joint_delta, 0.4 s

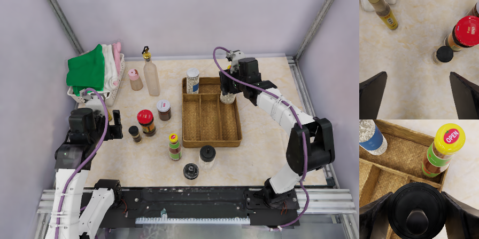R joints 18 92 72 -15 0 -1, 441 -166 171, 76 26 -60, 32 -95 0, 64. L joints -3 38 53 -50 -2 -1, 217 305 230, 82 1 -58, 0 -100 -1, 88. Camera -175 13 952, 50 4 -87, 1 -100 -4

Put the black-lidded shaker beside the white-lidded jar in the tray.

R498506451568497500459
